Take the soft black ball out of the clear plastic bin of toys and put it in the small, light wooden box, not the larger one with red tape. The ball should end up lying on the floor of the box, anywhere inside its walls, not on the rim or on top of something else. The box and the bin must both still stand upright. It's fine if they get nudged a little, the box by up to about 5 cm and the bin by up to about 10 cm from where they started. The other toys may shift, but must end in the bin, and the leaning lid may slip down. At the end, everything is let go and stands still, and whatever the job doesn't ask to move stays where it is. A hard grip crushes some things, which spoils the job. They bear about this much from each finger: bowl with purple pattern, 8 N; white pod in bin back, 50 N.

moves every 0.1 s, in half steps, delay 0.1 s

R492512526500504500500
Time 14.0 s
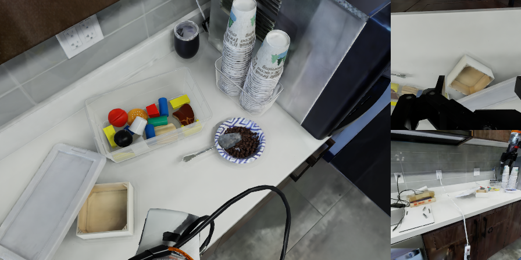C563 R483648259484597518420499440088e562574149

R481524551498508502500
R475530571498512502500
R469534589498514502500
R463534599499516504500
R460534603499518504500
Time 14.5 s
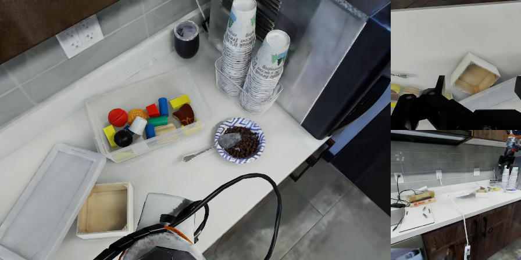C563 R481654267485597518418498443088e557573156

R465524582499514504500
R465524582499514504495
R464522586499516506495
R462526595499518506495
R469520579499514506500
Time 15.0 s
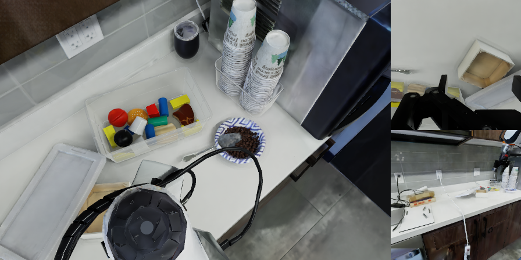C563 R476660281486597519414497450083e548573168

R465524582499514504495
R464526586499516506495
R460528595499516506500
R467522579499514506500
R466524584499514506495
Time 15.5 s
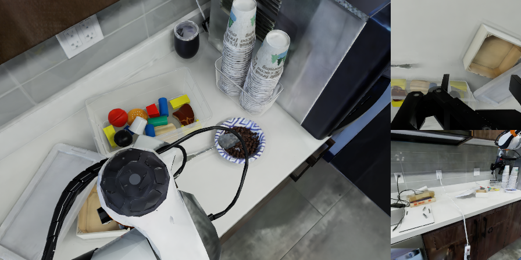C563 R472666294486597519410495456078e540575180

R464526588499516506495
R460528597499518506500
R467522581501514506500
R466526584501514506495
R464528588501514506495
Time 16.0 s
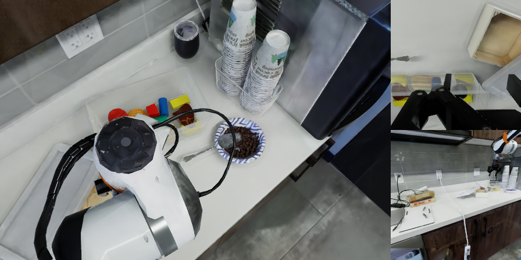C563 R467671306486597519408494462072e533580191

R460530597499516506500
R467524581499514506500
R466528584499514504500
R466530586499516504500
R461532593499518504500
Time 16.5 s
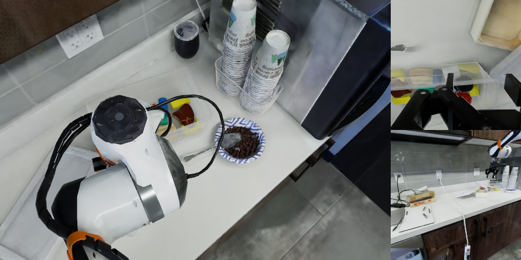C563 R463677319486597520405492469068e527588202

R470526575497514505500
R470530575497514505495
R470534576495514505495
R469534581495516503500
R473530570495514503500
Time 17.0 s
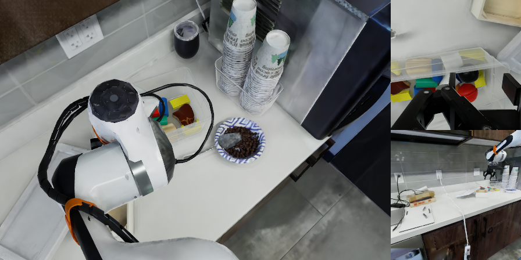C563 R458684332485597521403491476063e521598212

R473530563497512503500
R475526555497510503500
R478522548497510503500
R483518541497510503500
R485514534497508503500
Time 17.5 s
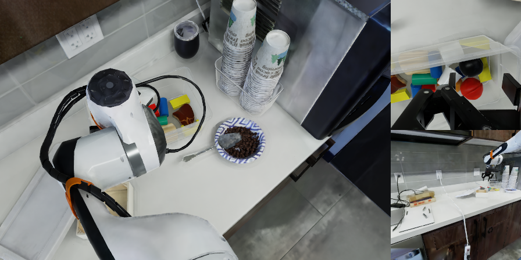C563 R455690340486597522402490481063e517608219

R488512527497508503500
R489508525497508503500
R491508523497508503500
R490506521497506503500
R490508521497506503500
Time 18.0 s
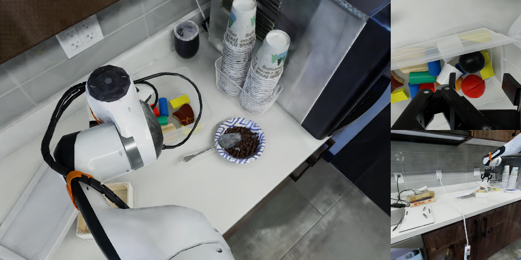C563 R454692344486597522402489483063e516614222

R493504516497506503500
R494502510497504503500
R495498505
R497496503
R498494502
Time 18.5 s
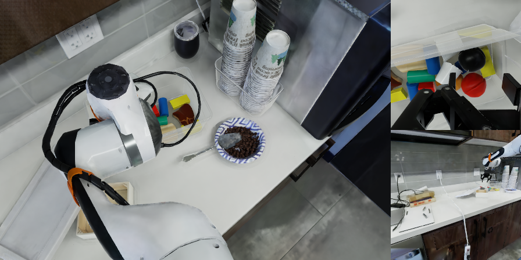C563 R453693346486596522402489484063e515617224

R498496500
hold
hold
hold
hold
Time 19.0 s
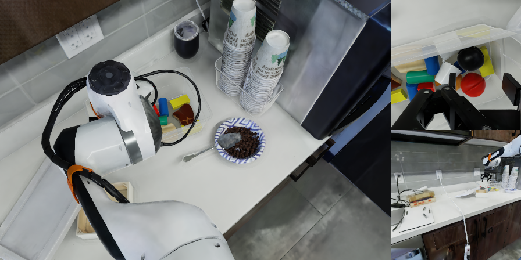C563 R453693346485597521402488485063e515618225

hold
hold
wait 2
R494526508501504504500
R489550515499506506500
R486566520502506508500
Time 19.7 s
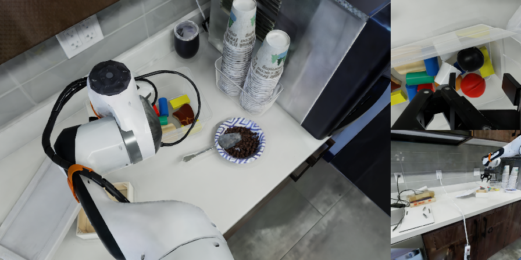C563 R452695346484597520402487487063e515619225

R485560526504504507500
R483552526506502507500
R483540524506502507500
R483530524506502507500
R483524522506502507500
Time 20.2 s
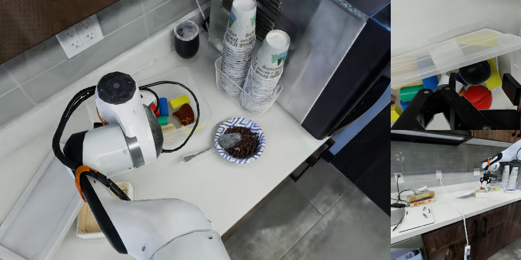C563 R451706348483597519402485489063e514625228

R484520520506500507500
R484518520505500505500
R484518518505500505500
R486518518505500505500
R485516516505500505500
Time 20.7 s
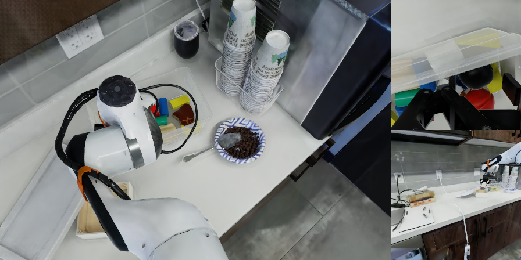C563 R450710349483597519402485489063e513630229

R489510515505500505500
R489504515505500505500
R490500512505500505500
R490500512505500505500
R490500510505500505500
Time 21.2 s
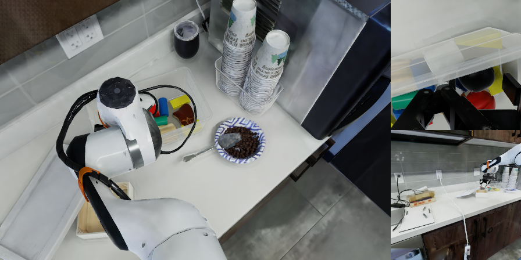C563 R450711350483597519402485489063e513632229

R492500510505500505500
R494500508
R497502505
hold
hold
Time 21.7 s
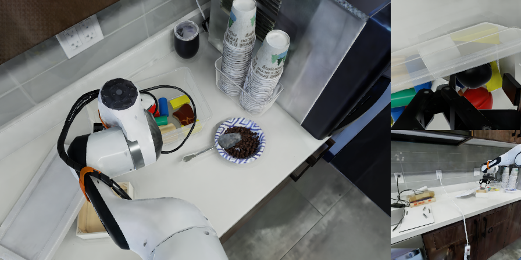C563 R449711351480596521402483489063e513632230

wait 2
R503500497
R503500497
R503500497
R503498497
R503498497
R503498497
R502496498
R502496498
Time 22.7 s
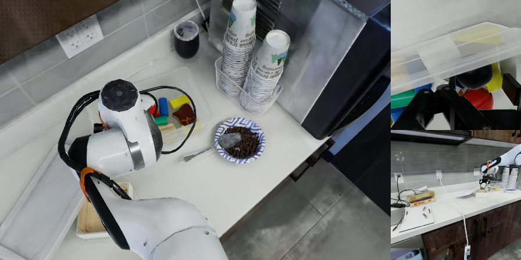C563 R449712351481596522402483489063e513632230

R502496498
R502496498
R502496498
hold
hold
hold
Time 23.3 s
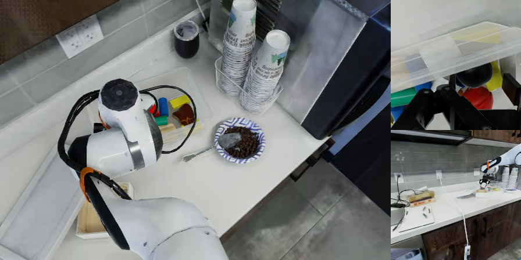C563 R449711351481596522402483489063e513632230

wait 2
R495516503
R491528506
R491532506
R490538510
R491538514
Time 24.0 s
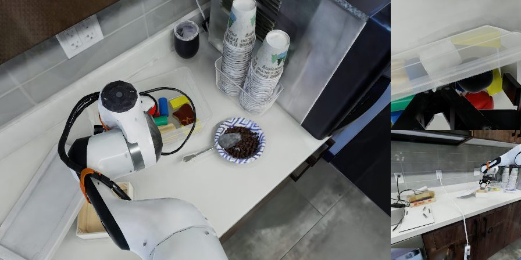C563 R449714350481596520402483489063e513632230

R490534519
R490528519
R492532518
R492538518
R492542518
